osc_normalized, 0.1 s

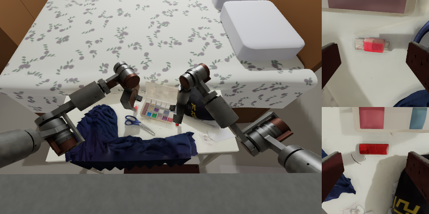R 449 -95 76, 1 0 -100, 96 -28 1, 66. L 539 154 62, 3 -4 -100, -98 21 -4, 65. Base. Head 0 60. Camera 66 0 827, 51 0 -86, 0 -100 0

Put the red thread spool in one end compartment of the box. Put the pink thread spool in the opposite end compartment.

[-0.001, 0.002, -0.016, 0.005, 0.001, -0.006, -0.56, 0.007, 0.007, -0.005, 0.014, 0.004, -0.021, -0.57, 0.000, 0.000, 0.000, 0.000, 0.000]
